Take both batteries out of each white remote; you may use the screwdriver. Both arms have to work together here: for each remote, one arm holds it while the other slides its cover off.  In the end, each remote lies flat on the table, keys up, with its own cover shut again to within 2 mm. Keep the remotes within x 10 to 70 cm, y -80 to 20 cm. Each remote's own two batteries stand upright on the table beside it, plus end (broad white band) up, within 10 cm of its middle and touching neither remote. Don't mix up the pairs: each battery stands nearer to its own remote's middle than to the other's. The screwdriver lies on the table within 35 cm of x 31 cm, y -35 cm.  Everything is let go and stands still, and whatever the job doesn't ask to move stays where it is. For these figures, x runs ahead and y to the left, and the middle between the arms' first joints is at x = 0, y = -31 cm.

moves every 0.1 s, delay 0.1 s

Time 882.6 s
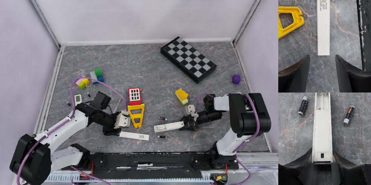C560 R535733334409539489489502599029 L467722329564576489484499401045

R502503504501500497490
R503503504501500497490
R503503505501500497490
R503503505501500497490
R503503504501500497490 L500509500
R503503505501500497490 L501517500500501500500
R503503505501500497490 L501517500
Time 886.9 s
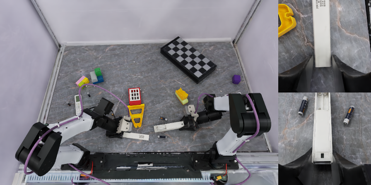C560 R535733334409539489489502599029 L469734328565574487481499402033

R503503505501500497490 L496503501501500503495
R503503504501500497490 L496503501501499503490
R503503505501500497490 L496503501501499503495
R503503505501500497490 L496503501501499503495
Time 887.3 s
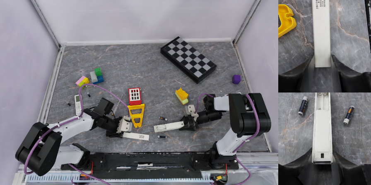C560 R535733334409539489489502599029 L469734328566574487481499402028

R503503504501500497490 L497491501501499503495
R503503504501500497490 L498480501501499503505
R503503505501500497490 L500469502
R503503504501500497490 L504458503
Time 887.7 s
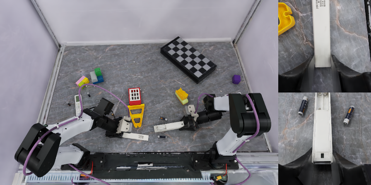C560 R535733334409539489489502599029 L468733327564576487481499402028

R503503504501500497490 L514459504501498498500
R503503504501500497490 L521465503500496496500
R503503504501500497490 L532476502498492495500
R503503504501500497490 L542481506499489494500
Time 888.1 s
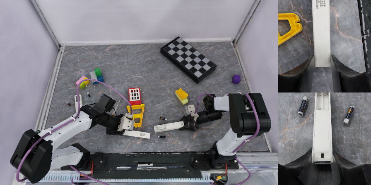C560 R535733334409539489489502599029 L471725327563577488481500402028

R502503504501500497490 L538481511501489493500
R502503504501500497490 L543481517502488491500
R503503504501500497490 L548479520503486490500
R503503505501500497490 L543479519503489490500
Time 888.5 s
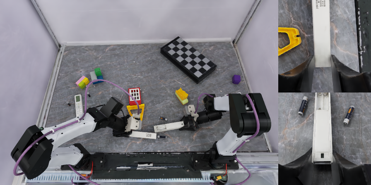C560 R535733334409539489489502599029 L479726326563577490487498401028

R503503505501500497490 L547478518504489489500
R503503504501500497490 L545476520504488488500
R503503505501500497490 L547476519504489489500
R503503505501500497490 L538476516504491489500
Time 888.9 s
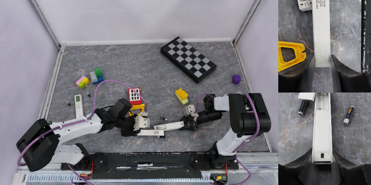C560 R535733334409539489489502599029 L488726328565575495495499400028

R503503504501500497490 L535475517504492489500
R503503505501500497490 L532476516504492489500
R503503504501500497490 L532477514503494490500
R503503504501500497490 L531477513503494491500
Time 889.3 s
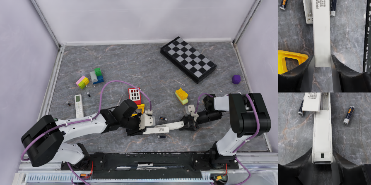C560 R535733334409539489489502599029 L493726329567574500500500400028

R503503504501500497490 L529476513503495490500
R503503505501500497490 L528476512503495490500
R503503504501500497490 L527477512503496490500
R503503504501500497490 L528477511503496491500
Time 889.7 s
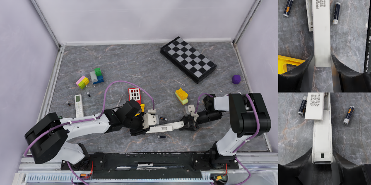C560 R535733334409539489489502599029 L497725330568573503504500400028

R503503504501500497490 L526476511503497491500
R503503504501500497490 L523476510503497491500
R503503504501500497490 L520476510503498491500
R503503504501500497490 L518477509503498491500
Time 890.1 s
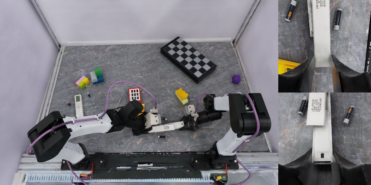C560 R535733334409539489489502599029 L499725331569573504506500400028

R502503504501500497490 L518478509503499492500
R502503504501500497490 L518478508503499492500
R503503504501500497490 L516480507503499493500
R503503505501500497490 L510486505502499495500
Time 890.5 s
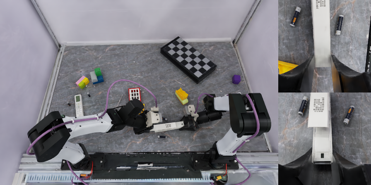C560 R535733334409539489489502599029 L502722332571570506507502400028

R503503505501500497490 L504493502
R503503504501500497490 L500497501
R503503505501500497490 L500498500
R503503505501500497490 L500498501
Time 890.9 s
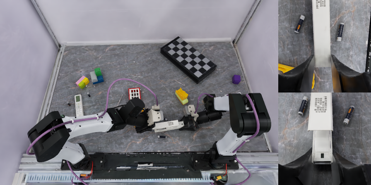C560 R535733334409539489489502599029 L504720333573568507508502400028

R503503504501500497490
R503503504501500497490
R503503504501500497490
R503503504501500497490
R503503505501500497490 L501504500
R503503504501500497490 L503509500500500499500
R503503504501500497490 L504512500
R503503504501500497490 L502514499
R503503504501500497490 L500520497
R502503504501500497490 L498523496497500503500
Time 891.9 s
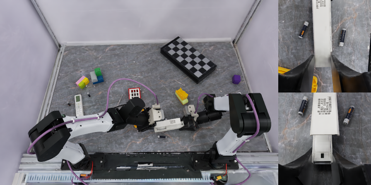C560 R535733334409539489489502599029 L506719334576565509508504400028

R502503504501500497490 L497526495497499503500
R503503504501500497490 L496527494497499503500
R503503505501500497490 L496527493497500503500
R503503505501500497490 L495523494497500503500
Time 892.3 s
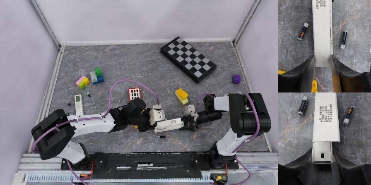C560 R535733334409539489489502599029 L507721335576564509508504400028

R503503504501500497490 L495520495497500504500
R503503505501500497490 L493518494497500504500
R503503505501500497490 L493518494497500504500
R503503505501500497490 L493518494497500504500
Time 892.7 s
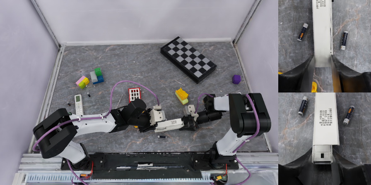C560 R535733334409539489489502599029 L508722335577563509508504400028

R503503505501500497490 L493518494497500504500
R503503504501500497490 L493517494497500504500
R503503504501500497490 L495511495498500503500
R503503504501500497490 L498504498
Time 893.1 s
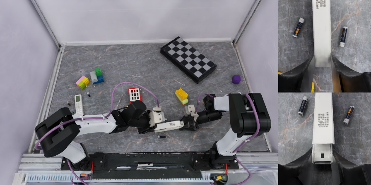C560 R535733334409539489489502599029 L506726333575566508508502400028

R503503504501500497490
R503503504501500497490
R503503504501500497490
R503503504501500497490 L500502501
R503503504501500497490 L501505501499500502500
R503503504501500497490 L501506501
R502503504501500497490 L500505501
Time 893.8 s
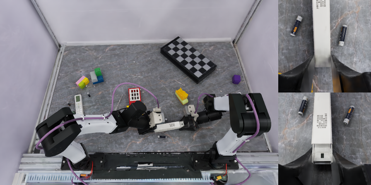C560 R535733334409539489489502599029 L506727333574567507508502400028

R502503504501500497490 L501500502
R503503504501500497490 L501498501
R503503505501500497490 L501498501
R503503505501500497490 L502498502
R503503504501500497490 L501498502
R503503505501500497490 L501498502
R503503505501500497490 L501498501
R503503505501500497490 L501499501
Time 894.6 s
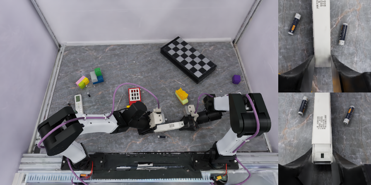C560 R535733334409539489489502599029 L506728333573568507508501400028

R503503505501500497490 L501499501
R503503504501500497490
R503503504501500497490
R503503504501500497490
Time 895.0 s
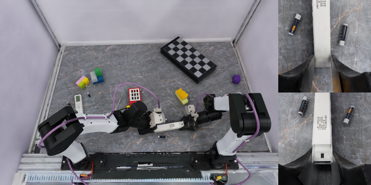C560 R535733334409539489489502599029 L506728333573568507508501400028

R503503504501500497490
R503503504501500497490 L501500501
R503503504501500497490 L501501501
R503503504501500497490 L501501501
R503503504501500497490
R503503504501500497490
R502503504501500497490
R502503504501500497490
R503503504501500497490
R503503505501500497490
R503503505501500497490
R503503504501500497490 L501500501500500500514
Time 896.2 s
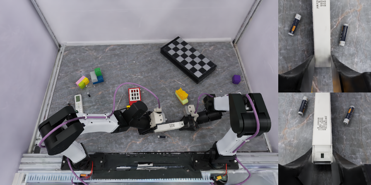C560 R535733334409539489489502599029 L506729333573568507508501400028

R503503505501500497490 L501500500500500500513
R503503505501500497490 L501500500500500500511
R503503504501500497490
R503503505501500497490 L501498501
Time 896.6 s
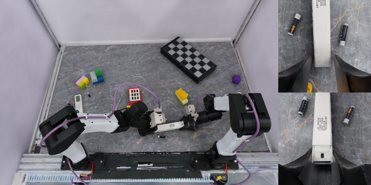C560 R535733334409539489489502599029 L506729333573568507508501400040

R503503505501500497490 L501498501
R503503505501500497490 L495501500
R503503504501500497490 L491504499500500501500
R503503504501500497490 L488506498500500502500
R503503504501500497490 L485508496
R503503504501500497490 L483510496499500503500
R503503504501500497490 L482509495500500503500
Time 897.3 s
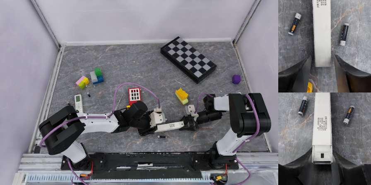C560 R535733334409539489489502599029 L506730333572569507509501400040

R503503504501500497490 L483507496
R503503504501500497490 L483506496500501502500
R502503504501500497490 L486505497
R502503504501500497490 L489503497
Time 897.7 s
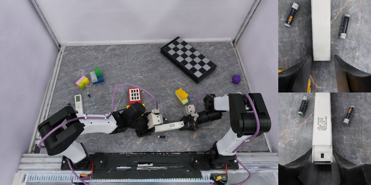C560 R535733334409539489489502599029 L503732333571570507510500400040

R503503504501500497490 L491502495
R503503505501500497490 L491502495
R503503505501500497490 L491502495
R503503504501500497490 L491502495
R503503505501500497490 L492502495
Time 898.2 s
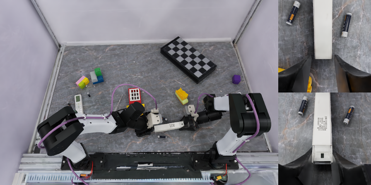C560 R535733334409539489489502599029 L502732333571570507510501400040

R503503505501500497490 L495502496
R503503504501500497490 L497503497
R503503505501500497490 L499503497
R503503504501500497490 L499502498
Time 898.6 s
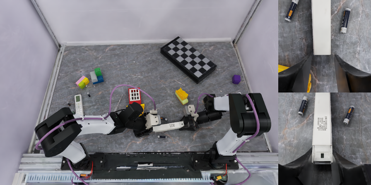C560 R535733334409539489489502599029 L500732333571570507509501400040

R503503504501500497490 L500501498
R503503504501500497490
R503503504501500497490
R503503504501500497490
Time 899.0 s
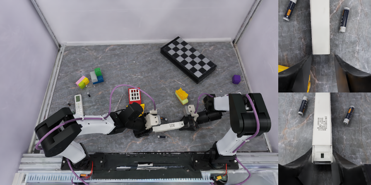C560 R535733334409539489489502599029 L500732332571571506508501400040

R503503504501500497490
R503503504501500497507 L500501500500500500495
R502503504501500497500 L500501500500500500495
R502503504501500497500 L500501500500500500494
R503503504501500497500 L500501500500500500494
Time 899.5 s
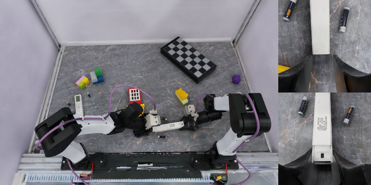C560 R535733334409539489489502599029 L500732332570571506508500400036

R503503505501500497500 L500501500500500500495
R503503505501500497500 L500500500500500500494
R503503505501500497500 L501500500500500500494
R503503505501500497500 L501500500500500500494
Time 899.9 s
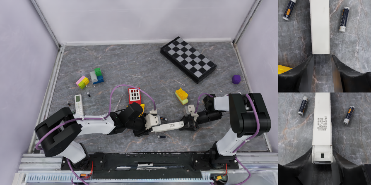C560 R535733334409539489489502599029 L500732332570571506508500400029

R503503505501500497500 L501500500500500500494
R503503504501500497500 L501500500500500500494
R503503505501500497500 L501500500500500500494
R503503505501500497500 L501500501500500500494
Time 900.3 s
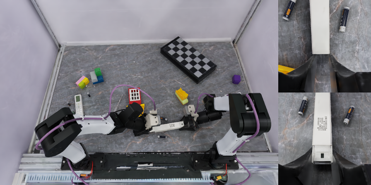C560 R535733334409539489489502599029 L500732332570571506508500400021

R503503504501500497500 L500500501500500500494
R503503505501500497500 L501500501500500500494
R503503505501500497500 L501500500500500500494
R503503504501500497500
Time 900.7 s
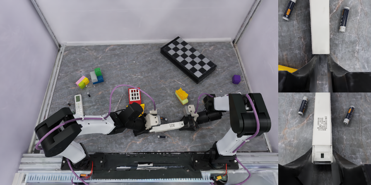C560 R535733334409539489489502599029 L500732332570571506508500400013

R503503504501500497500
R503503504501500497500
R503503504501500497500
R503503504501500497500
R502503504501500497500 L505498502
R502503504501500497500 L509498503
R503503504501500497500 L512497504
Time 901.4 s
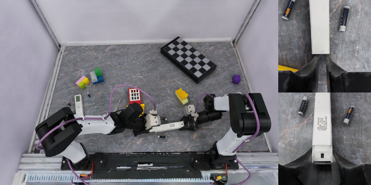C560 R535733334409539489489502599029 L500733332570571506508500400011

R503503505501500497500 L514494505
R503503505501500497500 L513493504
R503503504501500497500 L513494503
R503503505501500497500 L513495503
